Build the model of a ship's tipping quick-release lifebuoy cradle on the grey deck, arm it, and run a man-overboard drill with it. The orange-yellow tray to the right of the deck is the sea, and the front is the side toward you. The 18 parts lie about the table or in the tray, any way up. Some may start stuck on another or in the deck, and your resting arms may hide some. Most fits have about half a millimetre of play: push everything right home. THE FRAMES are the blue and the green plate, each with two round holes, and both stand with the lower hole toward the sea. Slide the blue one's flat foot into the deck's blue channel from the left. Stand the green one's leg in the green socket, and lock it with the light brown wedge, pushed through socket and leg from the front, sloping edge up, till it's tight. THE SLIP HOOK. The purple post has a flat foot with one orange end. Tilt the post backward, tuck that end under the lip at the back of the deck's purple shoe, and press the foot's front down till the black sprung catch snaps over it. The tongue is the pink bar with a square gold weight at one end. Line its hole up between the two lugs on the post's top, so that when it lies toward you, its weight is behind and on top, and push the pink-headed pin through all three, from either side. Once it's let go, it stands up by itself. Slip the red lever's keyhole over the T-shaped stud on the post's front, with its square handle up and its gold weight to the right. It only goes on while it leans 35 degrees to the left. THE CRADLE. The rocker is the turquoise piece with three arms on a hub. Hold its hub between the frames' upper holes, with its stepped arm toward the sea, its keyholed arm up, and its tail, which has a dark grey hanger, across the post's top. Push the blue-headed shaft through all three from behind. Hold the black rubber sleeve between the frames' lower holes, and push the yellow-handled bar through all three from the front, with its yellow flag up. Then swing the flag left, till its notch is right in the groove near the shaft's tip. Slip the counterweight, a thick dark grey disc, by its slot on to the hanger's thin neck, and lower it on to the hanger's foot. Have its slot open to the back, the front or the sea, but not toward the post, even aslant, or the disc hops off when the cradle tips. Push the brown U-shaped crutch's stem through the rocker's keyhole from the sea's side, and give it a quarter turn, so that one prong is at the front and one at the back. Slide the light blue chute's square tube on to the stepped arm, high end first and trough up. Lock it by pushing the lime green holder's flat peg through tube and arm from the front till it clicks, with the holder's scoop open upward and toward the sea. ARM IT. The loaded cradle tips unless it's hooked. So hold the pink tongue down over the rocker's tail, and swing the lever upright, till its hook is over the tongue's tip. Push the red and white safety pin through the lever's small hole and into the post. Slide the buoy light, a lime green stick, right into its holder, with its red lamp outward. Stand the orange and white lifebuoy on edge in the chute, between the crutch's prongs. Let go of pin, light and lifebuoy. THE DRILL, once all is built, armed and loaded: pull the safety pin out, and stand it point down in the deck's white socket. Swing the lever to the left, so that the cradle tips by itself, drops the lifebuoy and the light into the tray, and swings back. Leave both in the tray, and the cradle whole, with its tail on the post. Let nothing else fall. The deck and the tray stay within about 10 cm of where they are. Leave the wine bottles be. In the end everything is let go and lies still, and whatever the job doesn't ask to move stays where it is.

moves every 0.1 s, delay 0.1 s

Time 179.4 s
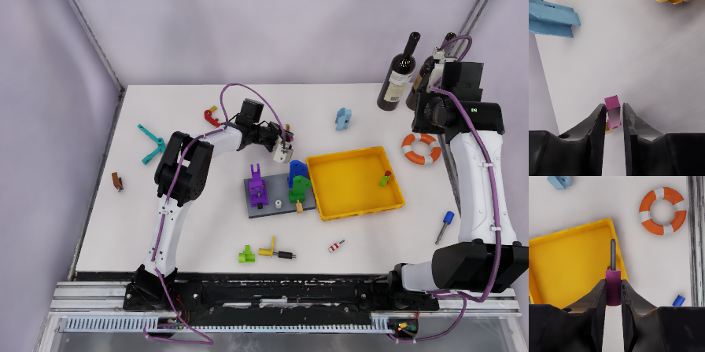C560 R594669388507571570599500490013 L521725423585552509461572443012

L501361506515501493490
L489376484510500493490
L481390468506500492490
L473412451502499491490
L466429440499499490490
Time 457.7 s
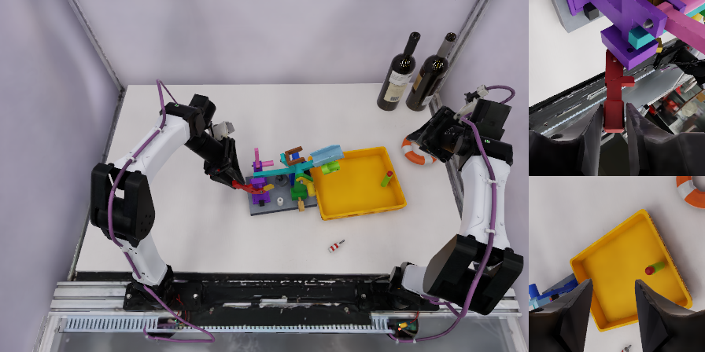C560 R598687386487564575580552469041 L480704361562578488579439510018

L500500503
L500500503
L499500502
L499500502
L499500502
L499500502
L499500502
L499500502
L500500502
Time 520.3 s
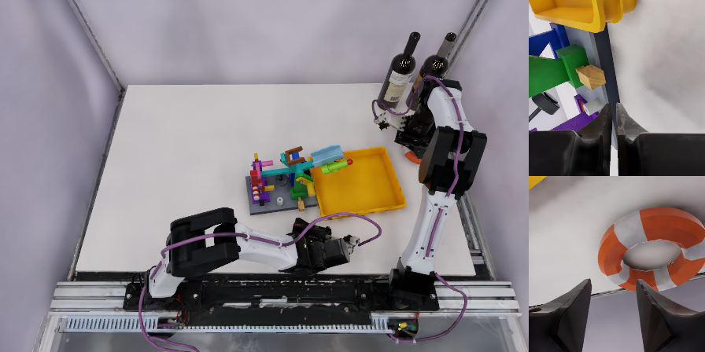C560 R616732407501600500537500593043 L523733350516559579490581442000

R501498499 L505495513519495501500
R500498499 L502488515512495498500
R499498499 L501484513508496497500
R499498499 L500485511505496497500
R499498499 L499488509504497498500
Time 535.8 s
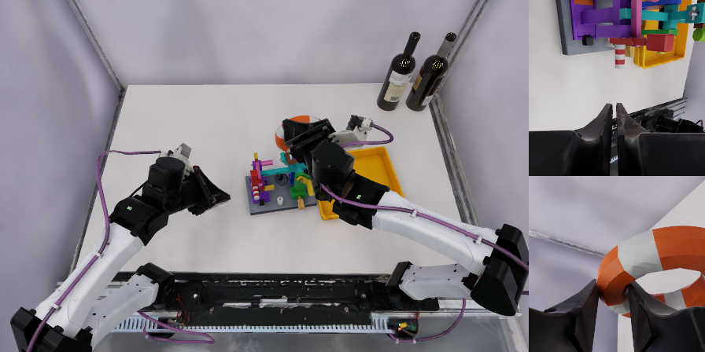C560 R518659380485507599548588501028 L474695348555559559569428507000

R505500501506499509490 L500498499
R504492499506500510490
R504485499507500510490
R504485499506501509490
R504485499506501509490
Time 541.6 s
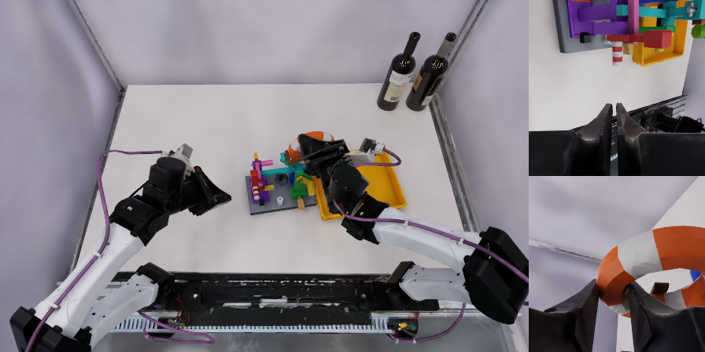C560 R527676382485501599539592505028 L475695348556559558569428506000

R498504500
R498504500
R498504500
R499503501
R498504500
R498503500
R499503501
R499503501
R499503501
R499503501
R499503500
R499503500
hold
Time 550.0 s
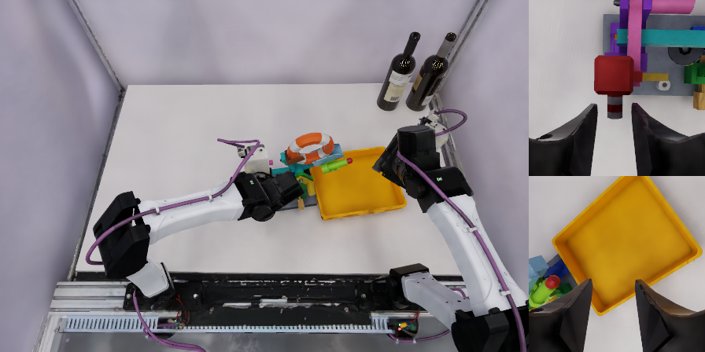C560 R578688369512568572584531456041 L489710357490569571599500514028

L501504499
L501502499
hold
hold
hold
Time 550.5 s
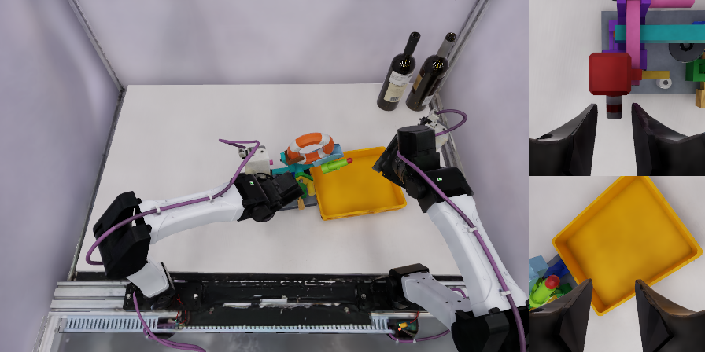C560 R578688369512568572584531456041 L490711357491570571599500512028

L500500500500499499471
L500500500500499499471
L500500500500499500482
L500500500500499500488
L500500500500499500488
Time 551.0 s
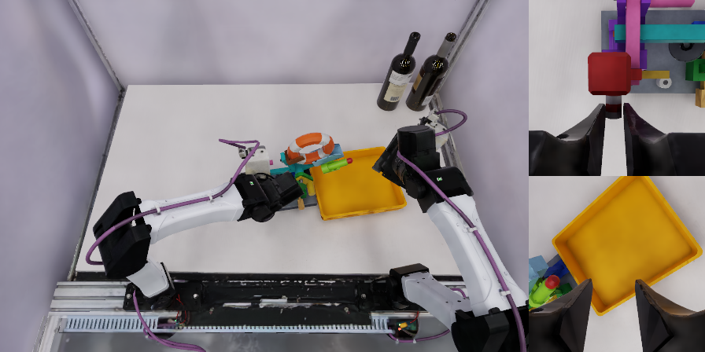C560 R578689368513568572584531456041 L490711357491570571599500512013

L500500500500500500488
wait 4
L501500496
L502500493
L503501485
L503501479
L503501477
L502500479
L501500486
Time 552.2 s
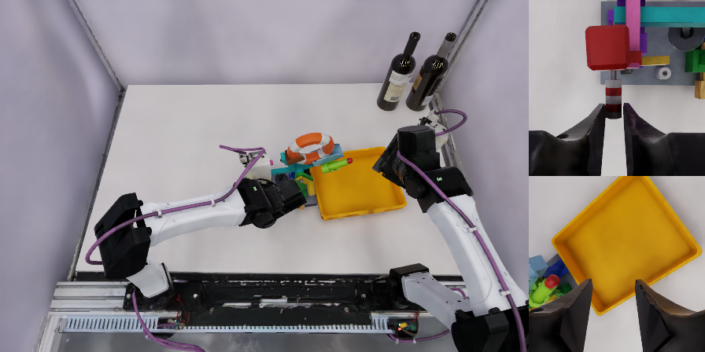C560 R578689368513568572584531456041 L491711352491570571599500513013

L500500490
L500500493
L500499495
L500499495
L500499495
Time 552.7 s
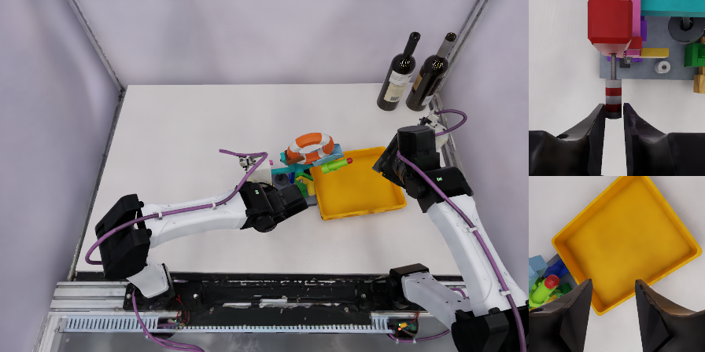C560 R578689368513568572584531456041 L491712351491570571599499514013

L500499496
L499499498
hold
hold
hold
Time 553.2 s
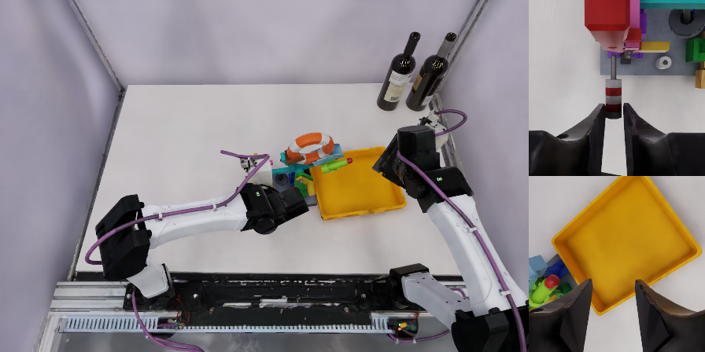C560 R578689368513568572584531456041 L491712350491570571599500513013

L500500496499504503490
L500501491499508507490
L499501491498512511490
L498501494498515515490
L495501498497516517490
L495501500497516518490
L496500500497518519490
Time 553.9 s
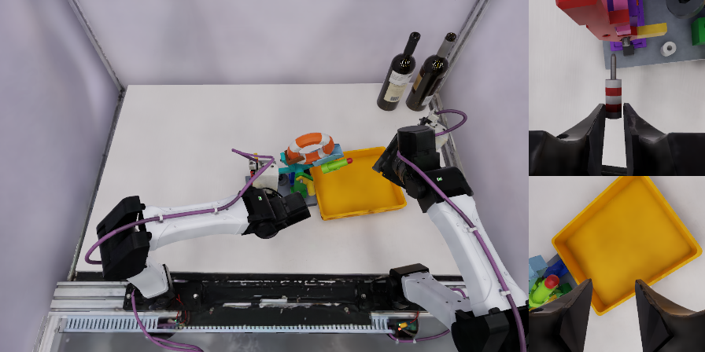C560 R578689368513568572584531456041 L490712347492571570599513498013

L498499500497520520490
L499498501497522521490
L500497502497522522490
L501496503497522522490
L502495504498522521490
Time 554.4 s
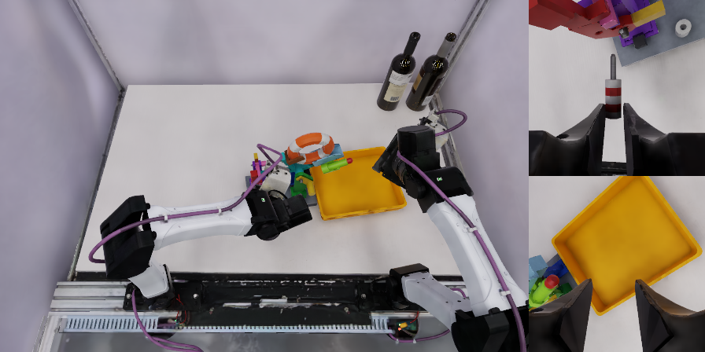C560 R578689368513568572584531456041 L488712347490573568590536475013

L504492505498523520490
L505490506498523519490
L506489507498522519490
L507490507498522519490
L508490508498522519490
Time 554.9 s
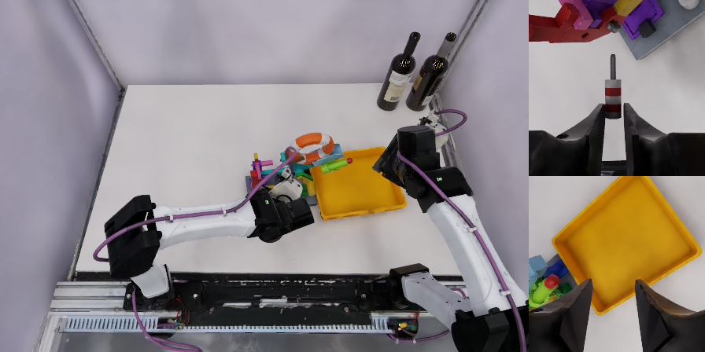C560 R578689368513568572584531456041 L486711349489573567570553453013

L508490507499522519490
L508489508499522519490
L509489509499522519490
L510488510499523519490
L511488510499523519490
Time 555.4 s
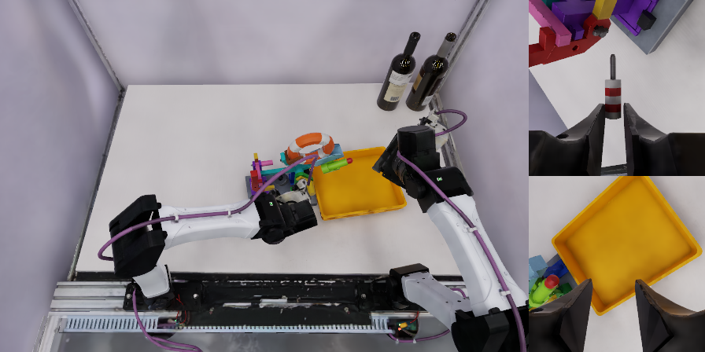C560 R578689368513568572584531456041 L486710350488574566542564436013

L512487510499523520490
L513487510499523520490
L514487511499523520490
L513488511499524521490
L514488511499524521490
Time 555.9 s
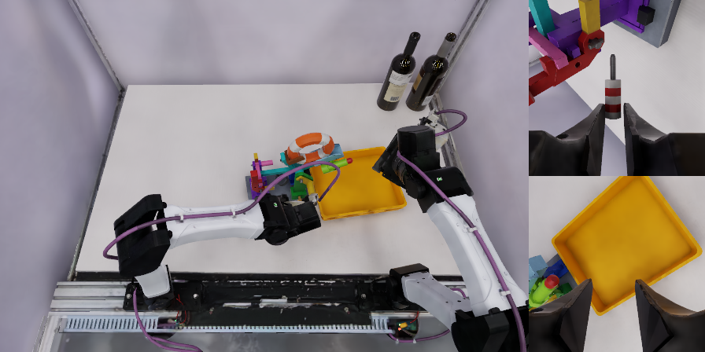C560 R578689368513568572584531456041 L488708353487574566507567426014

L515488511499525522490
L517487511499525522490
L517487511499525522490
L518487511500524521490
L518488511500524520490
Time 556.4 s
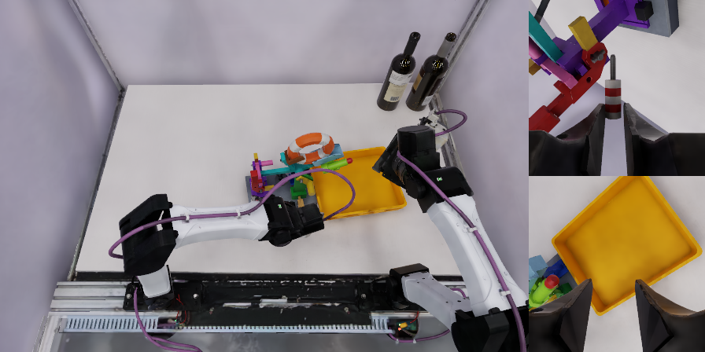C560 R578689368513568572584531456041 L492706355485574566469560426014

L519489511500523520490
L519489511500523519490
L520490511500522519490
L521490511500522519490
L522490511500522518490
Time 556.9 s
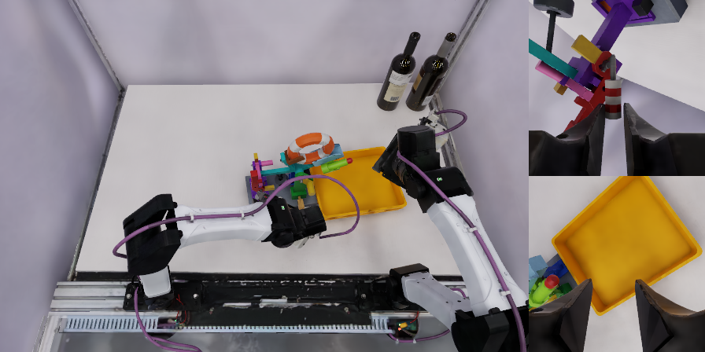C560 R578689368513568572584531456041 L495706357484573566440546435014

L523491510500522518490
L523491510500523518490
L524492510500523518490
L524493511500522518490
L524494512500522518490
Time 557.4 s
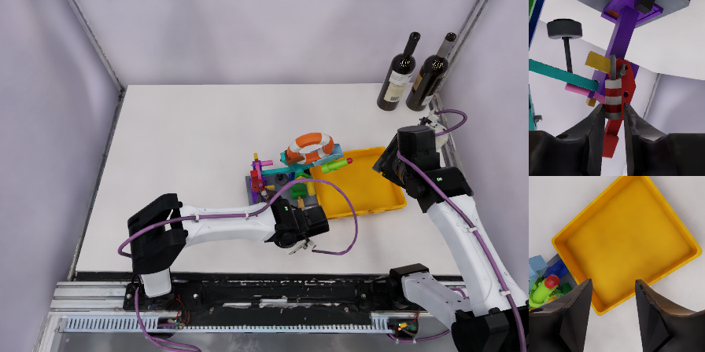C560 R578689368513568572584531456041 L501706359483572567415525453014

L524496514500521518490
L523498516500521518490
L522502520500518516490
L522506523500517515490
L518511523501513511490
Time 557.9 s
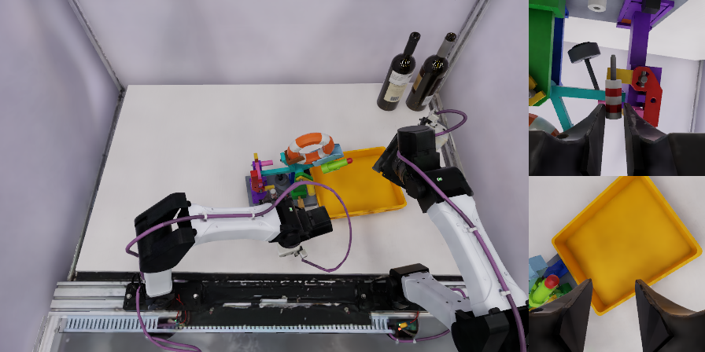C560 R578689368513568572584531456041 L507709361483571568403502474014

L516514521501510508490
L513514515502506503490
L508516510502504501490
L504514507
L501511506
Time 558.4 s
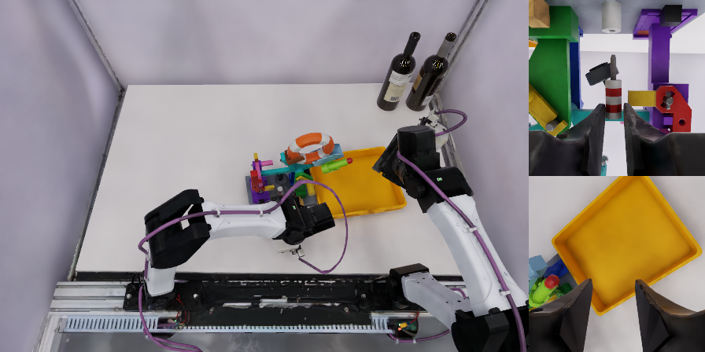C560 R578689368513568572584531456041 L510715364485570569402496482014

L501506507
L501503507
L500503506
L499502506
L499503506
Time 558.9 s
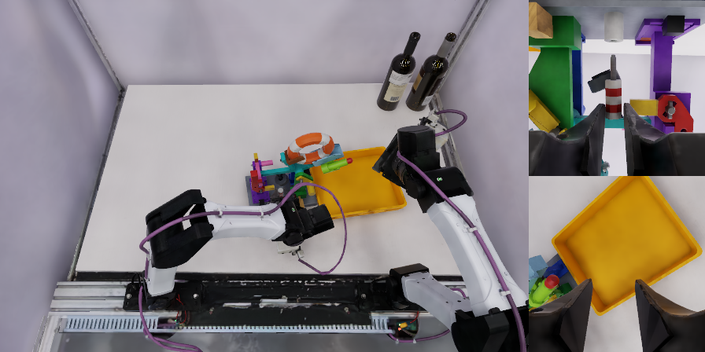C560 R578689368513568572584531456041 L511716365486570570401498483014

L498502506
L498501504
L499500502
hold
hold
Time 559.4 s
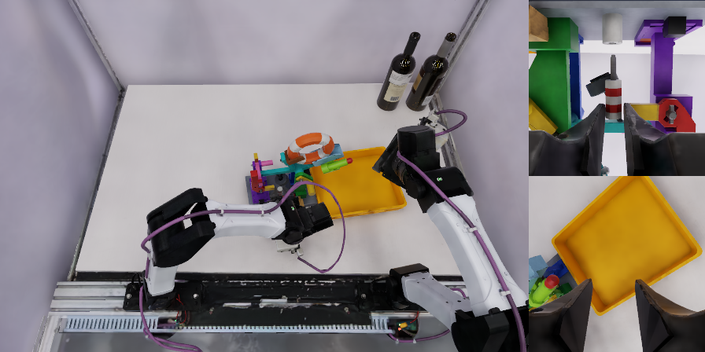C560 R578689368513568572584531456041 L510717366485570570402497483014

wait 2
L500501500
L500502500
L500504500
L500505500
L500505500
L501504500
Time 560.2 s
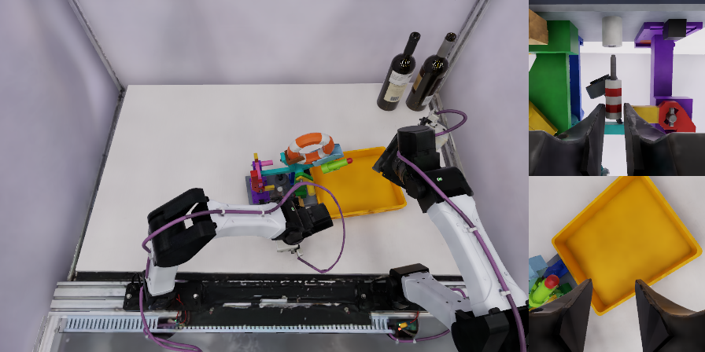C560 R578689368513568572584531456041 L510718366485569570402496483014

L501502500
hold
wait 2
L500501500
hold
L500504500
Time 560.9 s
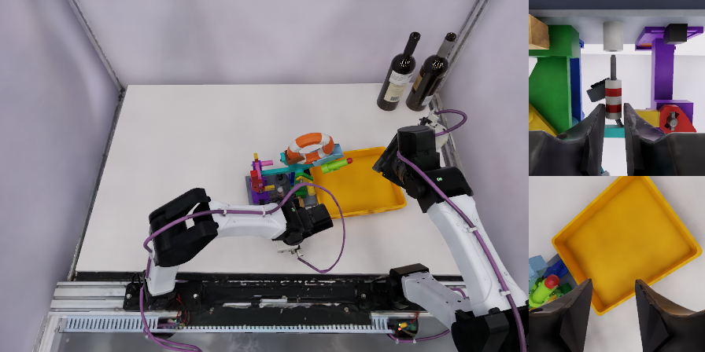C560 R578689368513568572584531456041 L511719366485569571402497483014

L500505499
L500507499
L500507499
L500506499
L500506499
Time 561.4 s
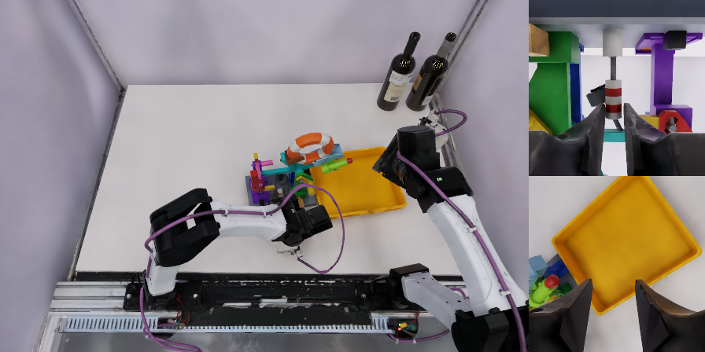C560 R578689368513568572584531456041 L511720366485569571402497483014

L500505500
L500505500
L500504500
L500502500
hold
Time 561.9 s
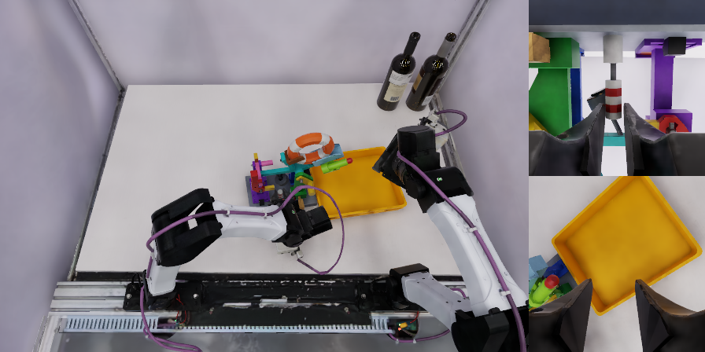C560 R578689368513568572584531456041 L511721366485569571402497483014

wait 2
L500502500
L499503500
L499507500
L500510500
L500511500499500501490
L500510500
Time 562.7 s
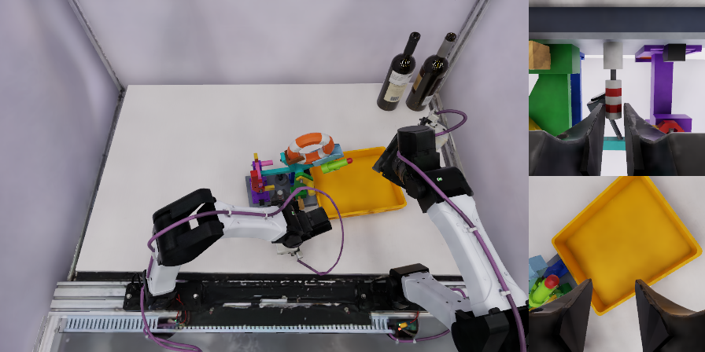C560 R578689368513568572584531456041 L511724366485569571402497483014

L499505500
L499502500
hold
hold
L499501500499500500528
L499501500499500500528
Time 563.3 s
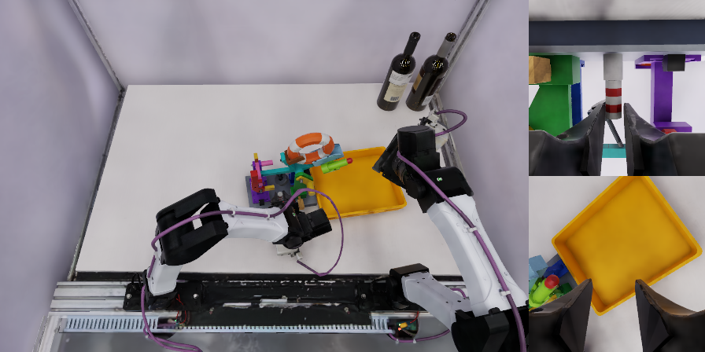C560 R578689368513568572584531456041 L511725366485569570402496483015

L499501500499500500525
hold
hold
hold
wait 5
L502497494
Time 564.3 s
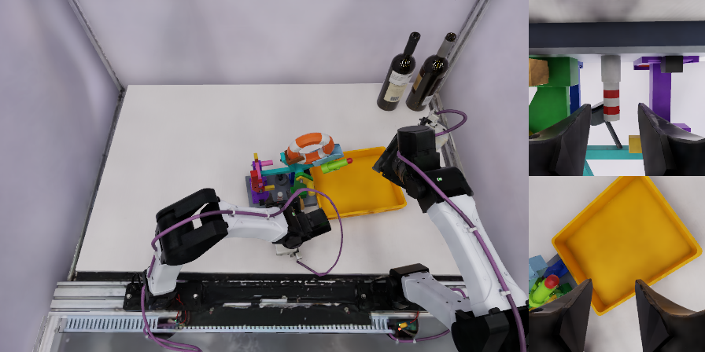C560 R578689368513568572584531456041 L510725366485570570402496483040

L502495488501500501500
L504491483
L504488479
L506484477
L507480478502499498500
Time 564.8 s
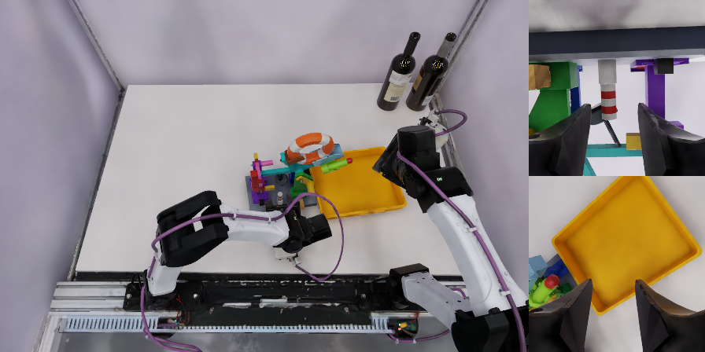C560 R578689368513568572584531456041 L510726361483570569402492484040

L508476478503498497500
L508474477503498496500
L506476483503499496500
L504479489503499496500
L502481496503498496500
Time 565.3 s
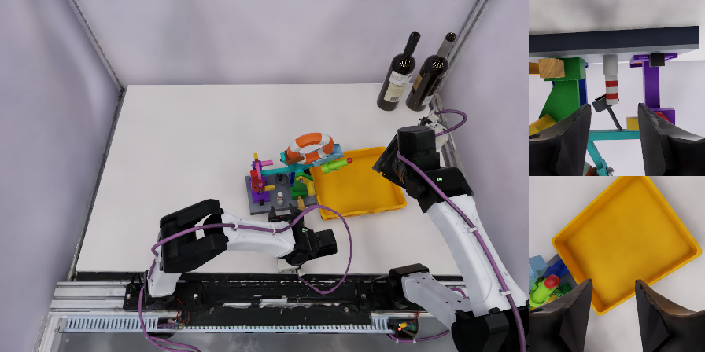C560 R578689368513568572584531456041 L511723354483571569402492484040

L503482498503498496500
L505483499503499496500
L506483499503499496500
L506484499503500496500
L505488499503500497500
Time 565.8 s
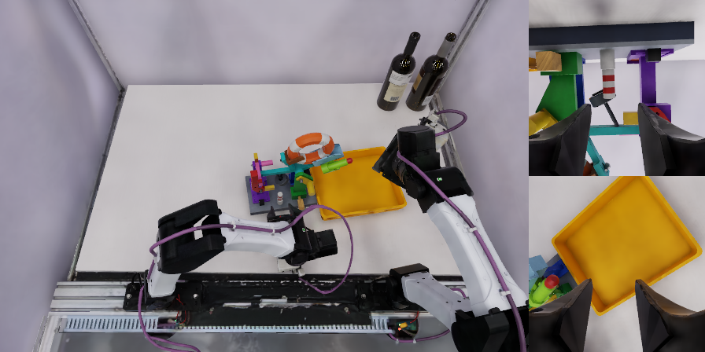C560 R578689368513568572584531456041 L512721354483571569402494482040

L502493499
hold
hold
L500502501
L500502501
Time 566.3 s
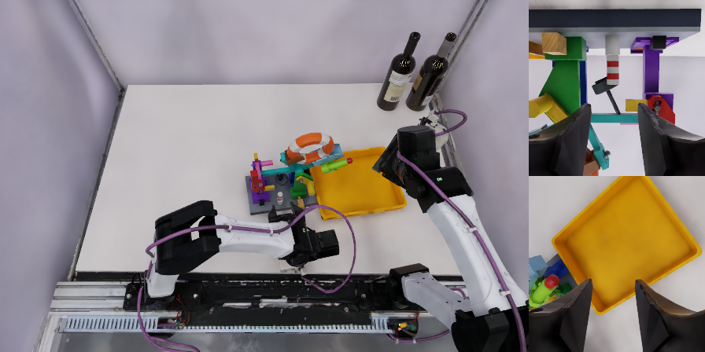C560 R578689368513568572584531456041 L512718354484569570402496482040

L500503501
L500503500
L500503500
L500503500
L500502500
L500502500
L497490506499496500460
L494478511499492500460
L489460517497486499473
L480449521495481499500
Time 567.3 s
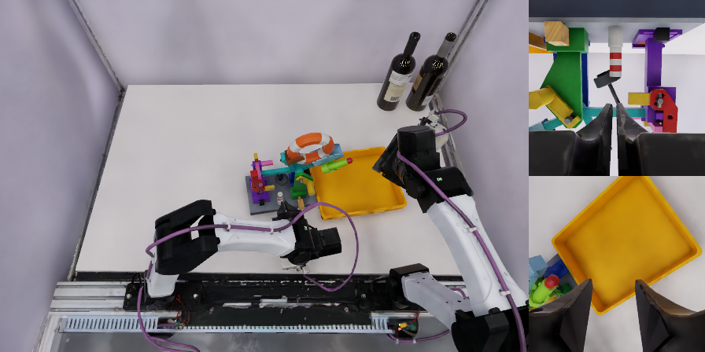C560 R578689368513568572584531456041 L514712355484569570402499479000

L468447521493479501500
L459451517491479503500
L457466510490482505500
L459477506490485506500
L468494503492491506500
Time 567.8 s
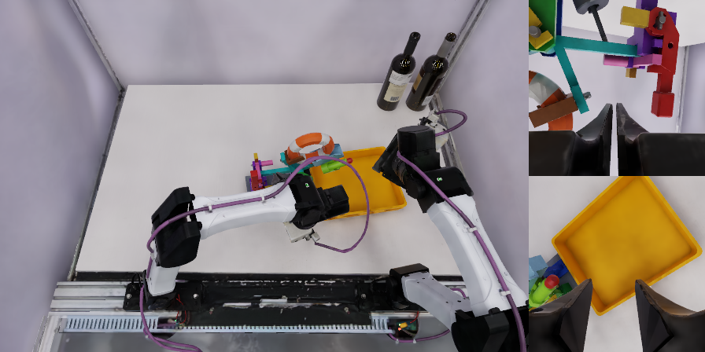C560 R578689368513568572584531456041 L505692365472572563410502457000

L478505501493495505500
L487509499494498503500
L490508498495499502500
L491508497495499502500
L491508497495499502500
L491508498495499501500
L491508498495499501500
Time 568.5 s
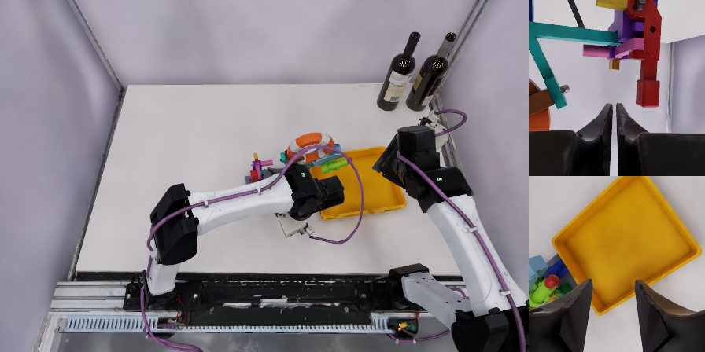C560 R578689368513568572584531456041 L502692366468573561411499454000

L492506498496499501500
L496501498
L499498498
L499498499
hold
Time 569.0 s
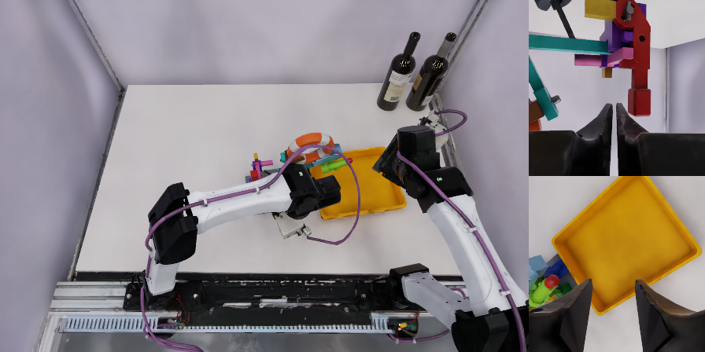C560 R578689368513568572584531456041 L500693366467575558412497453000

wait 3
L497500499
L495500499
L490500498
L487499498
L484499498
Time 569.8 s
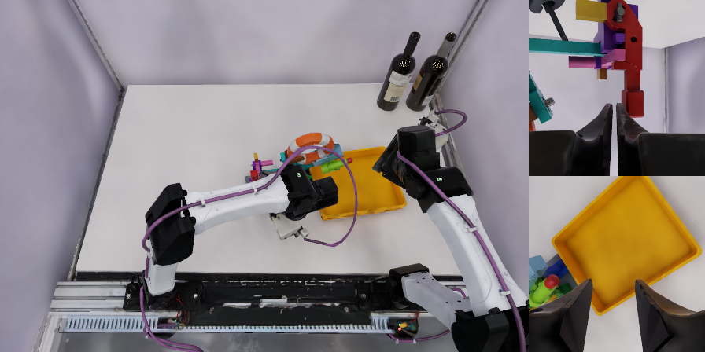C560 R578689368513568572584531456041 L497694364465574557412494453000

L484499499
L485501500
L486503501
L488505502
L490506502
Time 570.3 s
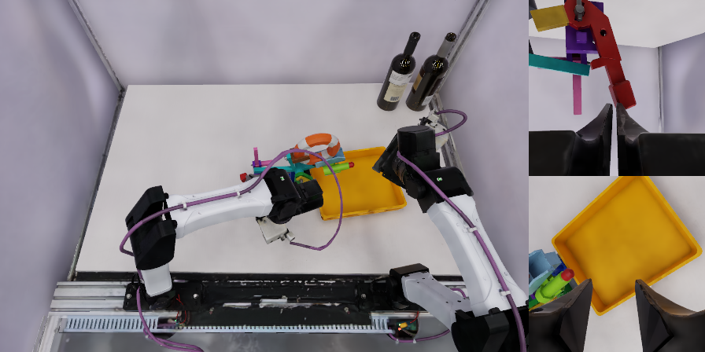C560 R578689368513568572584531456041 L489695363465574557412493453000

L493506502
L496505502
L500503503
L503502504
L504501504
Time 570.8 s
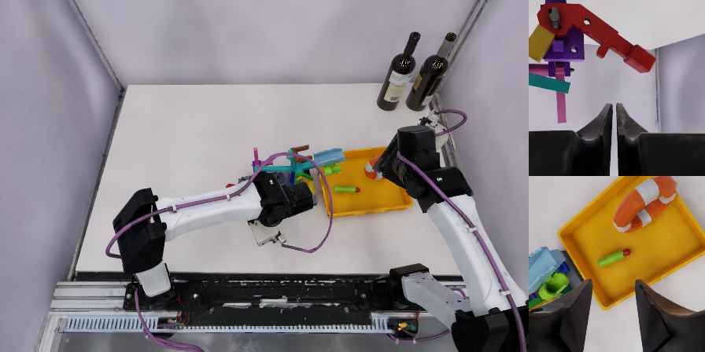C560 R578689368513568572584531456041 L485696362465575557412494453000

L504501503
L503500503
L503500503
L503500503
L502500502
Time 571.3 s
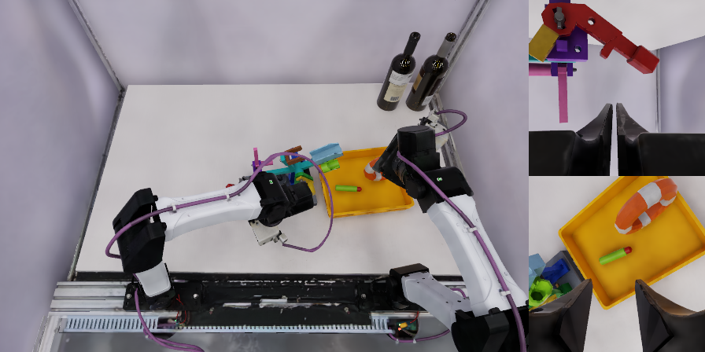C560 R578689368513568572584531456041 L486696363466575557412496453000

L501500502
hold
hold
hold
hold
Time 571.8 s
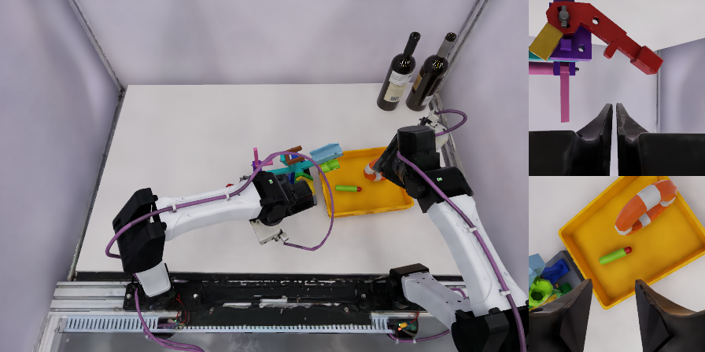C560 R578689368513568572584531456041 L486696363467575557412497453000

hold
L505495498500499500539
L511491495500499499539
L508485500500493496532
L505480505500488493500
L486478518499476486500
L468479528498467481500
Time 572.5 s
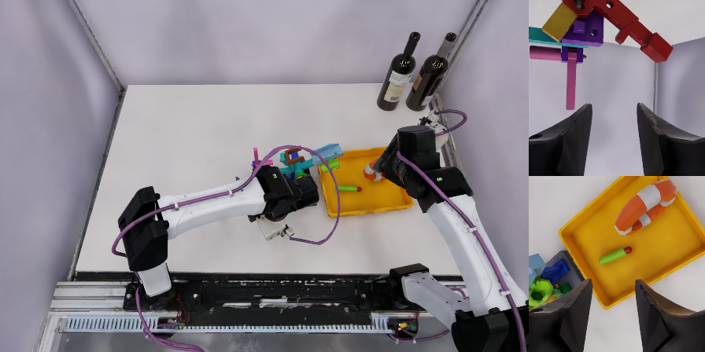C560 R578689368513568572584531456041 L488691365467576557415503447038

L448482537498458475500
L441484538498454472500
L441489531500455470500
L444490526502456469500
L444496522505456468500
